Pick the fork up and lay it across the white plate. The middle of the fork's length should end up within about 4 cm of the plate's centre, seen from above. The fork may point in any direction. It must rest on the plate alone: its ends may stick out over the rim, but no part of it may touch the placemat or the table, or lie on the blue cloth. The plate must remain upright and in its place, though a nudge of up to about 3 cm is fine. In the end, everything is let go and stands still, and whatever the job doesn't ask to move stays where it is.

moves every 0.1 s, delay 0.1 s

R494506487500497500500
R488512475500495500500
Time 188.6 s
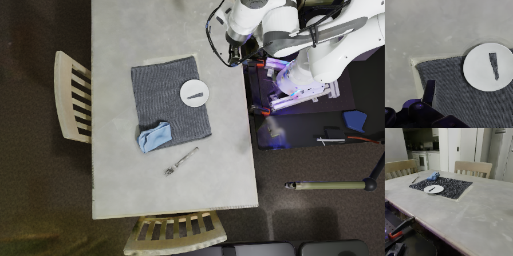C579 R535752371497600508500508400088e656673372

R479521455499491499500
R471529440498488499500
R466535431498487498500
R464538429498487498500
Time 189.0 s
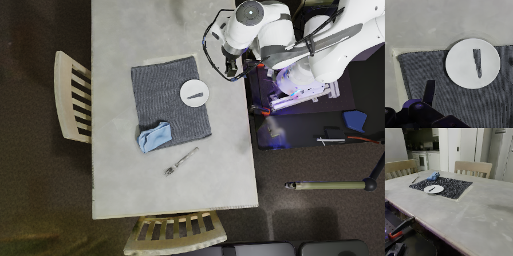C579 R530759357496600508512508401088e649670372

R462538429498487497500
R461538429498487497500
R460539429497487497500
R460541429497488497500
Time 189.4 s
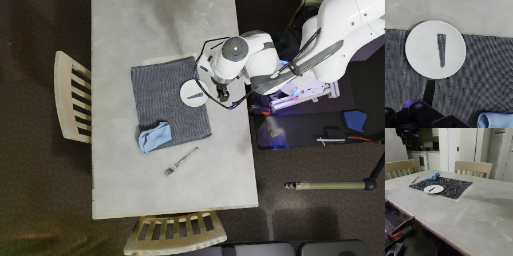C579 R521770337496600507527507404088e631666369

R461543430497488497500
R461545430497487497500
R461548432498487497500
R461550434498486498500
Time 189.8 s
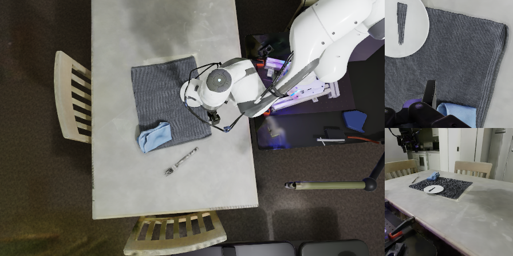C579 R513783317498600504539504408088e611666364

R461553437499485498500
R461556438499485498500
R462559441499485498500
R463562442498485499500
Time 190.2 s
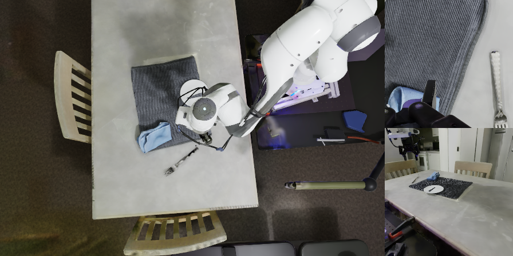C579 R505799300500600503552502415088e590672356

R468556452499486499500
R472548461499488499500
R478530475499492500500
R483514485499495501500
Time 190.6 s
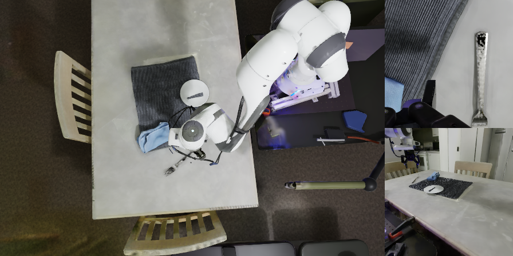C579 R499815289502600502561500421088e576680350

R487502492499497502500
R490496495500498502500
R492495497500498502500
R494497498
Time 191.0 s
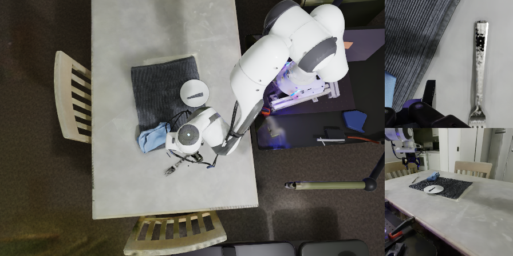C579 R497816287501600501562500421088e572683349

R496498498
R497500499
hold
hold
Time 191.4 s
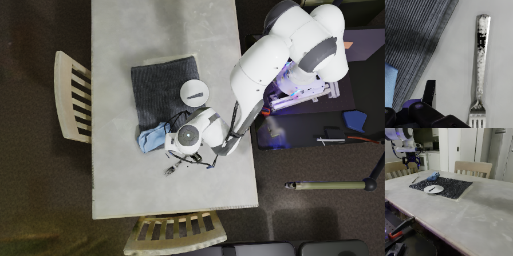C579 R496815286500600501563501422088e572683349

hold
hold
hold
hold
hold
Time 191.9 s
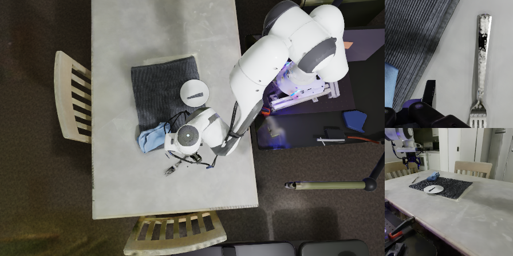C579 R495816287500600501563501422088e572684349

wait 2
R493510491500500500460
R486522483500500500460
R480541474500500500460
R476556469500500500463
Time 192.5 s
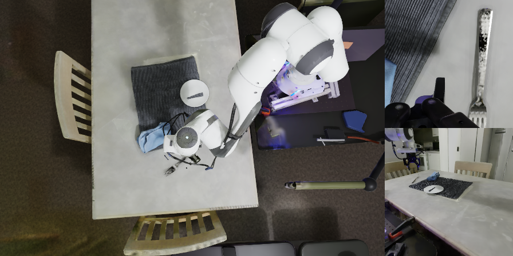C579 R493819284500600502564501424064e569688346

R478558473500501500473
R482554479499502500483
R486540486499503500493
R489526491499503501500
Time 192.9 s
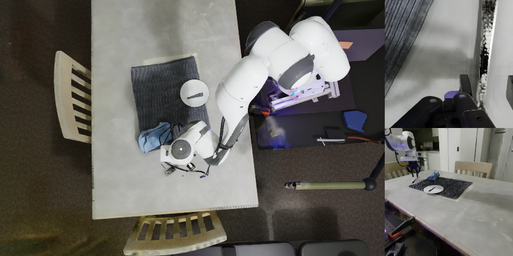C579 R489836278501600502566501424036e561698341

R492513494499503501500
R494506495499503501500
R496501496499503501500
R497500497
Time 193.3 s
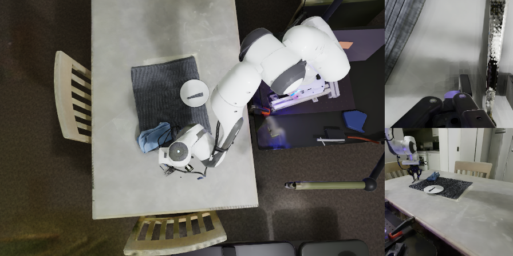C579 R488840277501600502565500424036e558703339

R498499497
R499499498
R499500498
R499500498
hold
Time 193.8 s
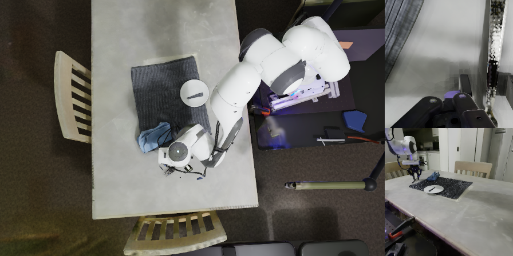C579 R487840277501600501564500424036e558703339

hold
hold
hold
hold
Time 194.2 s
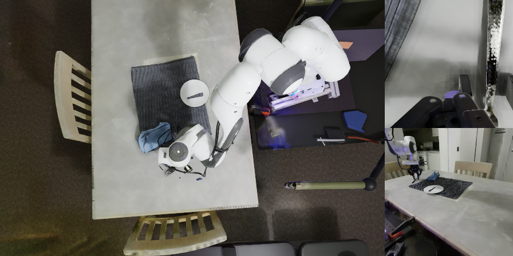C579 R487840276501600501563500423036e558703339

hold
R501499500500500500464
R501499500500500500464
R501499500500500500468
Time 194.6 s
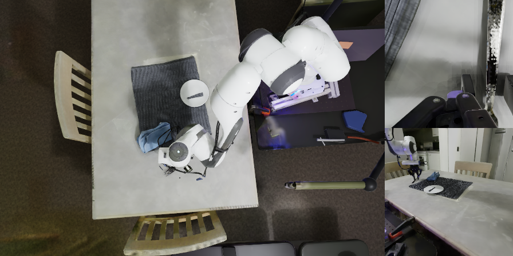C579 R487840276500600501563500423022e558703339

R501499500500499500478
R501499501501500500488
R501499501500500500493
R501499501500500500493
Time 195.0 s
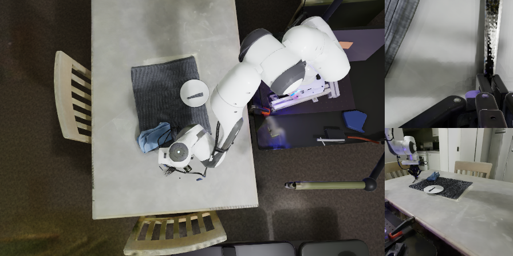C579 R487840276500600501563501423007e559702340

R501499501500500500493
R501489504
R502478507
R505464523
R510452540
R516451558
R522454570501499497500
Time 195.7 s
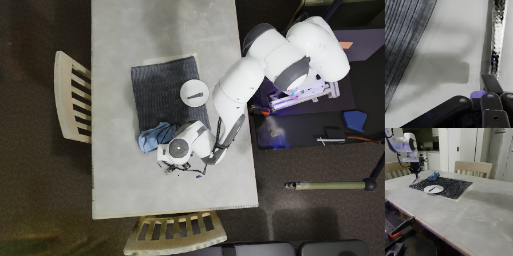C579 R485831283498600501563502422000e562696344

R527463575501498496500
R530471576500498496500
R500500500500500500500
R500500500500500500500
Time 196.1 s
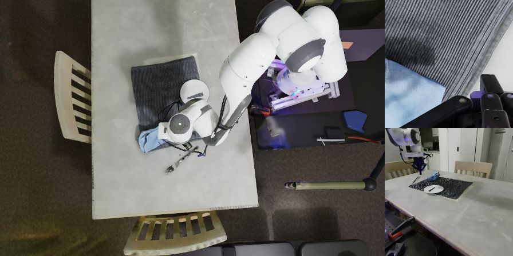C579 R488823303499600503562503422000e567687351

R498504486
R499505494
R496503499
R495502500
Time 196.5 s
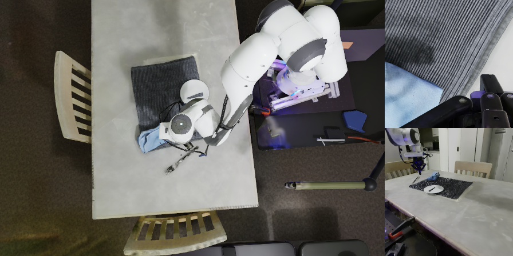C579 R489823300499600503563503422000e567686351

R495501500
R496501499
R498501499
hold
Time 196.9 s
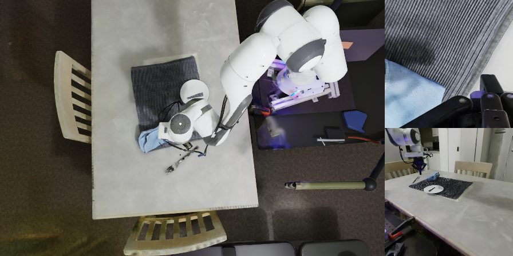C579 R488824299499600503562503422000e567687351

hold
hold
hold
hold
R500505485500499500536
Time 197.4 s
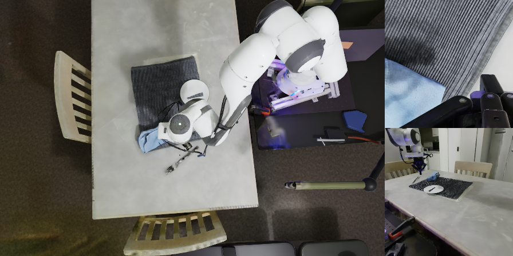C579 R488824299499600503562503422000e566688351

R500511470499499499536
R499523451499498499532
R499534439498498498522
R499538446499499498513
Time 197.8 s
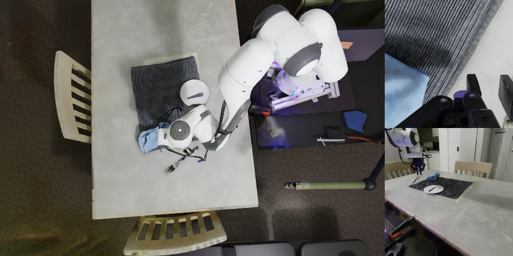C579 R488828289499600502564502424033e564692347

R497539457
R495532474
R493524486
R493515494
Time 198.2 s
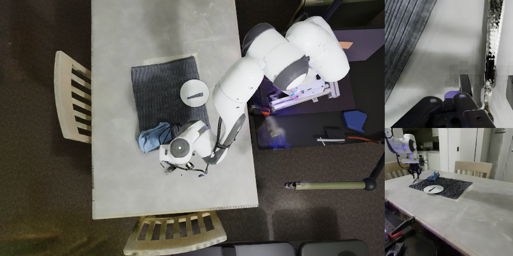C579 R488838278501600501565500424036e559700341

R494509497
R496504498
R498503498
R499503499
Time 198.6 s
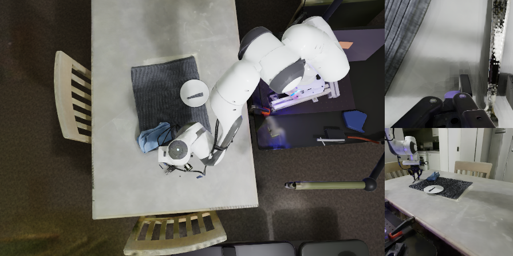C579 R487840278501600501565500424036e558703340

R500503499
R500503499
R500503499
R500503499
R500503499
R500503500
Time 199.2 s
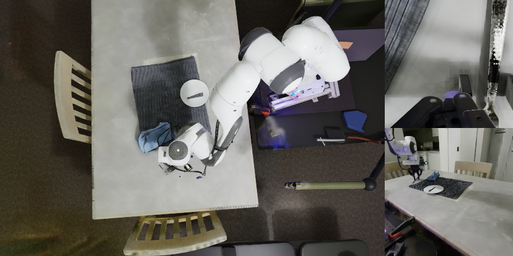C579 R487840278500600501565501424036e558703340

R500503500
R500503500
R500502500500501500464
R500502500500501500464
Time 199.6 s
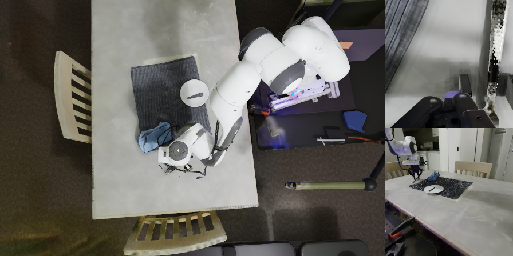C579 R487840278500600501564501423032e558703340

R501501501500500500469
R501500502500500500479
R501499503500500500489
R501499504500500500494
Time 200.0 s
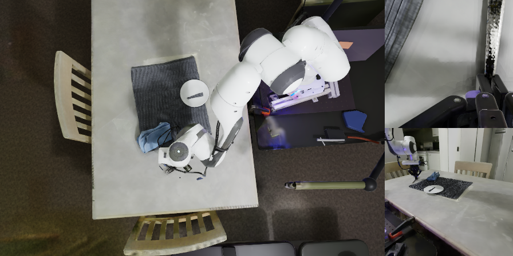C579 R487840277500600501564501423007e558702340

R501499504500500500494
R501499504500500500494
R501499504
R501499504
R501499504
R502499503
R502489506
R503478509
R506464524
R510450539
R516447555
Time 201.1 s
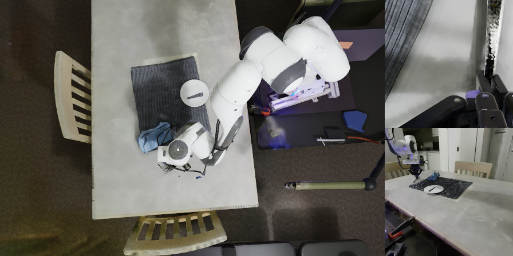C579 R485836281499600501563502423007e560699342

R522448565
R528457571500498497494
R531464571499498497494
R531472571499498497494
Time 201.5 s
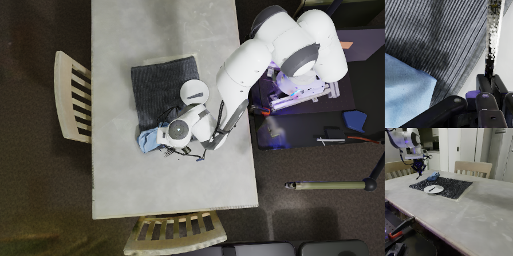C579 R487825301500600503563503422007e566688351

R531477569498498498494
R529483568
R529486568
R527491568
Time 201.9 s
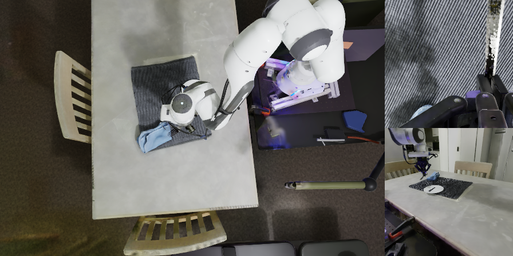C579 R493823323501600503563502422007e572681360

R526494567
R525500566
R523505565499499500494
R521511556
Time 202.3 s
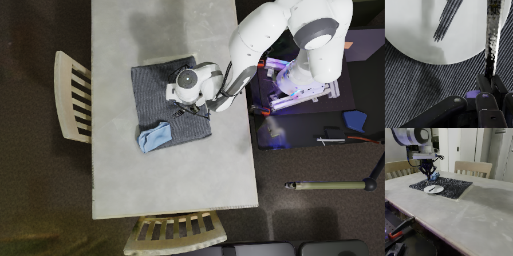C579 R498825344502600503563501422007e576677366

R518515547
R514516531
R510518520
R505517510498497500494
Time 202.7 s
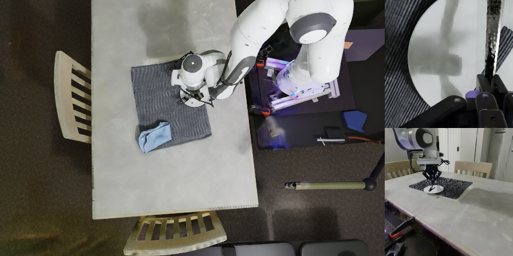C579 R502831358502600503562501422007e575678370

R503515505499497500494
R500511502
R499507501
R498502500
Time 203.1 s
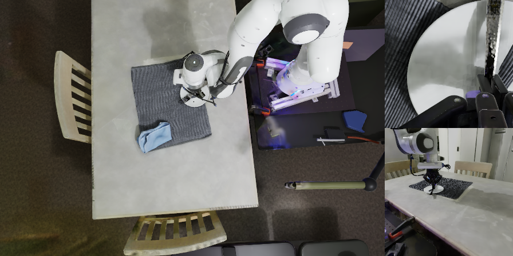C579 R504836359503600503563501422007e572680370

R497499500
R497498500
R497497500
R497497500
R497497500
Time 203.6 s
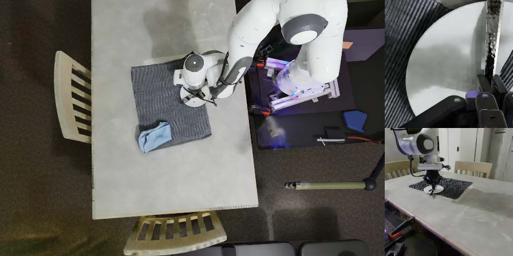C579 R503836359502600503563501423007e572680370

R498498500
R499498500
hold
hold
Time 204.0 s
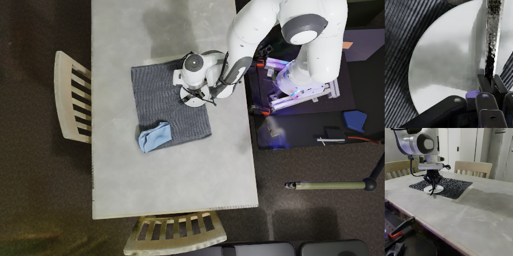C579 R503836359502600503564501423007e572680370

hold
R501499500500500500530
R501498499500500500530
R501498499500500500527
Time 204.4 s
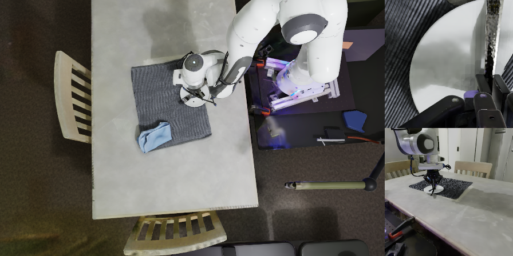C579 R503836359502600503564501423019e572680371

R501497499500500500517
R501485500499500500508
R502473501
R505452506
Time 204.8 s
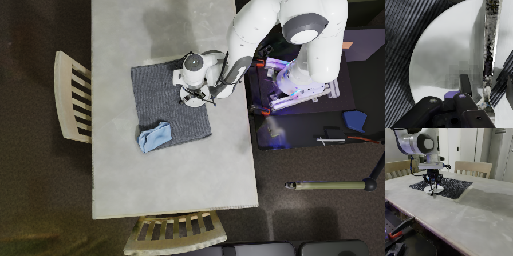C579 R501834359501600502565501424036e575678371

R511434511500501499500
R519424518499501499500
R526420524
R526442518
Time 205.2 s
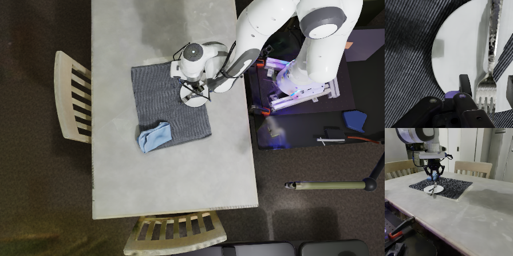C579 R501816363500600502565501424036e586672371

R523466510
R519487501
R515500496
R512503496
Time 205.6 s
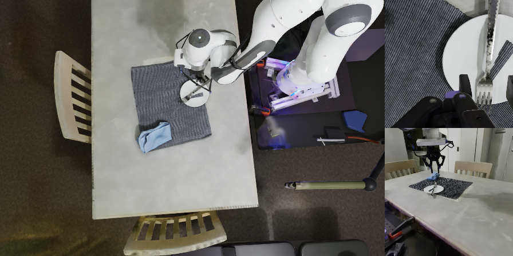C579 R505807367499600502565502424036e597668370

R507502497
R503499498
R500498499
R499497499
